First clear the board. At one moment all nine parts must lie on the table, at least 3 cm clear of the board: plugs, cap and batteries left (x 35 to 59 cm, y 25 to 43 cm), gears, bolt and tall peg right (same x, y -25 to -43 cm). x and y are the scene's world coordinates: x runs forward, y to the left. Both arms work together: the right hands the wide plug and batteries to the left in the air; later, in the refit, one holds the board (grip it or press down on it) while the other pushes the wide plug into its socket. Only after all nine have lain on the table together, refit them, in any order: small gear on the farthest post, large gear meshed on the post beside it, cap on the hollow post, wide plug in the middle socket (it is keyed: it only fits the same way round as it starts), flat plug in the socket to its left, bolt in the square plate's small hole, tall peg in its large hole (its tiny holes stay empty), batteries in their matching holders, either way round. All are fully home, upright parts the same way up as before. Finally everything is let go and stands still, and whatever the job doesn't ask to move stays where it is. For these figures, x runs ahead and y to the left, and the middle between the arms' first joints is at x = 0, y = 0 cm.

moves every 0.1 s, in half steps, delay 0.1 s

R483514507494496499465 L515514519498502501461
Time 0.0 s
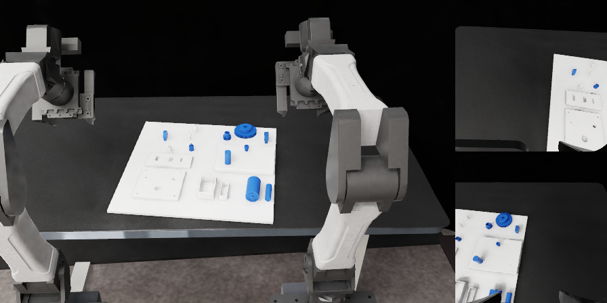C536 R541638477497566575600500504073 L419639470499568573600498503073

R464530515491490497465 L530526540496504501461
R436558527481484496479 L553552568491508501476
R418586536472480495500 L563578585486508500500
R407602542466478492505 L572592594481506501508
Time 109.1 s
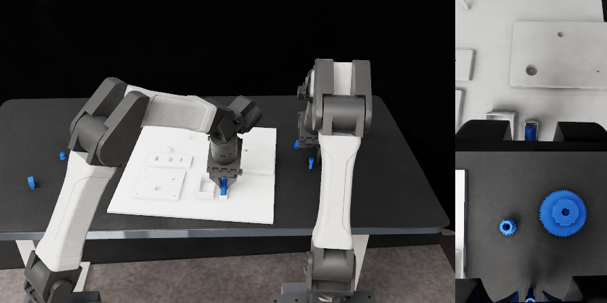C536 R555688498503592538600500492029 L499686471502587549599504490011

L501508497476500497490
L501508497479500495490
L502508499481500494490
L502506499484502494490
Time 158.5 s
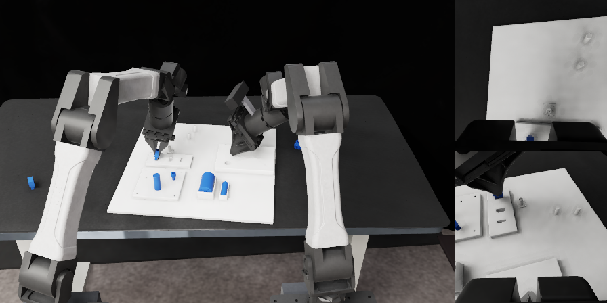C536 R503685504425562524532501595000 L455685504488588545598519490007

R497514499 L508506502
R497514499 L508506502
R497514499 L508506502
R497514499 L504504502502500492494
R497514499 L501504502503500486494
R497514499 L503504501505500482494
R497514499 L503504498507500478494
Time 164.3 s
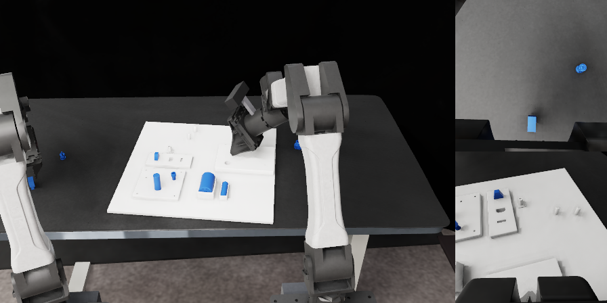C536 R503685504425562524532501595000 L382680473480586546592500540030

R497514499 L500488500
R497514499
R497514499
R497514499
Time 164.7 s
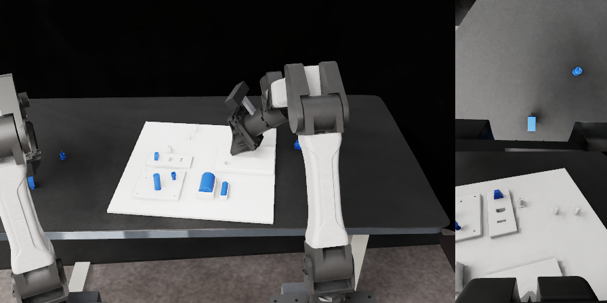C536 R503685504425562524532501595000 L382678474479585548592501539030

R497514499 L498514511500500500500
R497514499 L497526521503500501500
R497514499 L495538528
R497514499 L495554525
R497514499 L499564513492500496500
R497514499 L501558509492498496500
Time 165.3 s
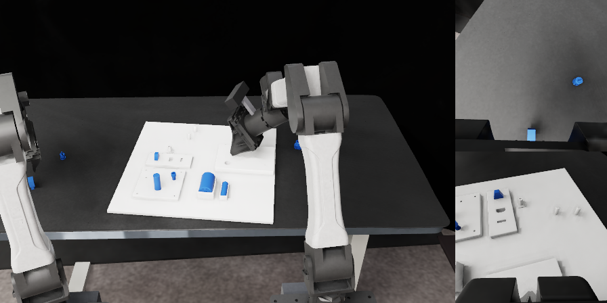C536 R503685504425562524532501595000 L381680478478583551592501539030

R497514499 L502548506493498497500
R497514499 L502546503492498496500
R497514499 L503542501492498496500
R497514499 L503536501493500497500
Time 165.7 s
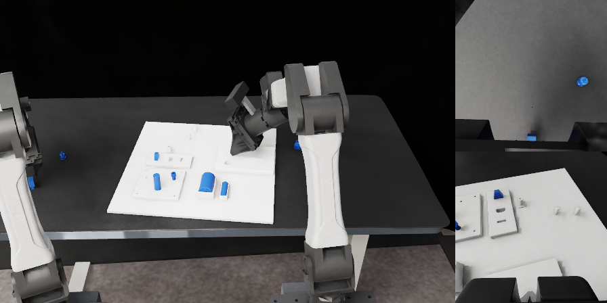C536 R503685504425562524532501595000 L380684479478584550592501539030

R497514499 L503528501
R497514499 L503528501
R497514499 L503528501493498497500
R497514499 L502528499493498497500
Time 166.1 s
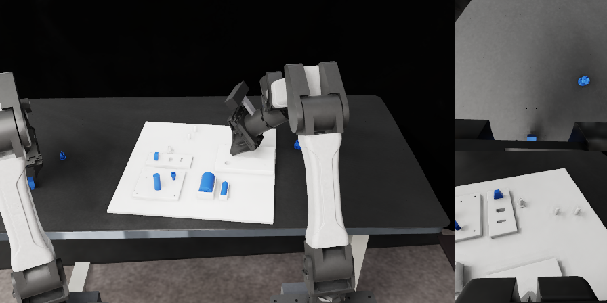C536 R503685504425562524532501595000 L380685479478584550592501539030

R497514499 L502524499
R497514499 L502510503
R497514499 L502500503
R497514499 L502498503
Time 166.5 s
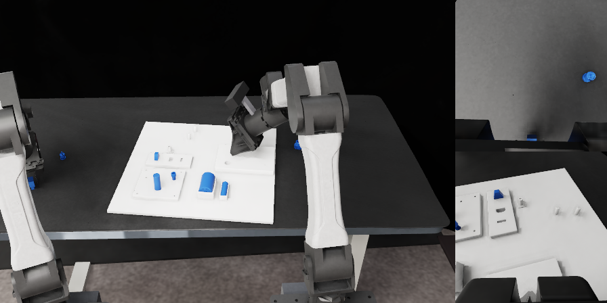C536 R503685504425562524532501595000 L380688478479585548592501539030

R497514499 L501498504
R497514499 L501498504
R497514499 L501498504
R497514499 L501498504
R497514499 L501496504
R497514499 L499496503
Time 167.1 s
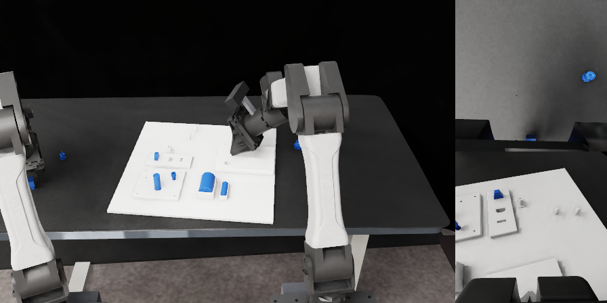C536 R503685504425562524532501595000 L381689478479586547592500540030

R497514499 L498496504
R497514499 L497496502
R497514499 L497496502
R497514499 L497496502
R497514499 L498496504
R497514499 L497496502
R497514499 L497496502
R497514499 L497496502
R497514499 L497496502
R497514499
R497514499 L497498499501500502470
R497514499 L496500498501500502470
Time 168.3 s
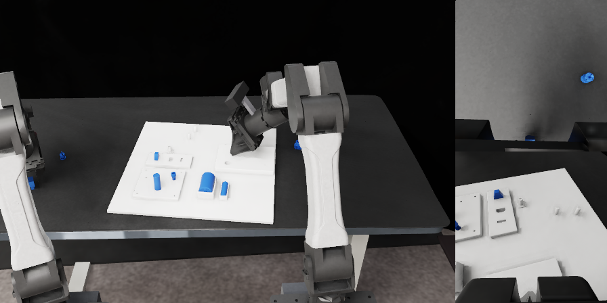C536 R503685504425562524532501595000 L381688479479585548592500540023

R497514499 L495464506511500505485
R497514499 L495428511520500508491
R497514499 L507414517523500509491
R497514499 L519406521523502509491
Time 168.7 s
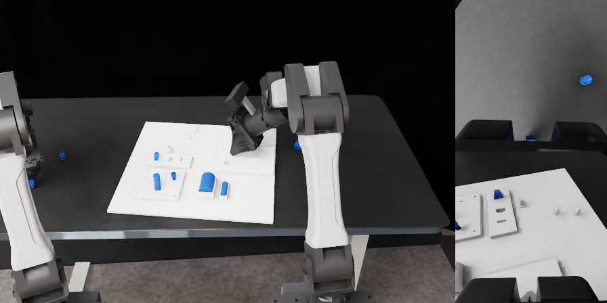C536 R503685504425562524532501595000 L380685480478584550592500540009

R497514499 L556432522513510505491
R497514499 L588456522504516499491
R497514499 L625472526501522497491
R497514499 L643474535502522499491
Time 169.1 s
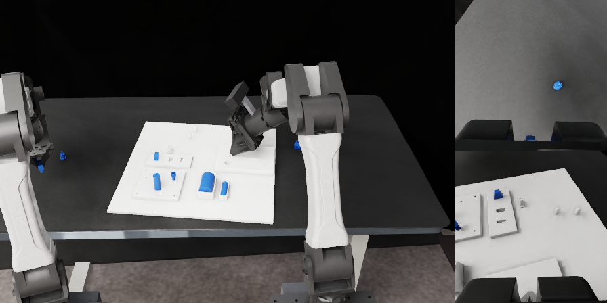C536 R503685504425562524532501595000 L390678483480581555594501533009

R497514499 L652472541504522499491
R497514499 L653476543503522498491
R497514499 L648486539501520497491
R497514499 L646500536496520498491
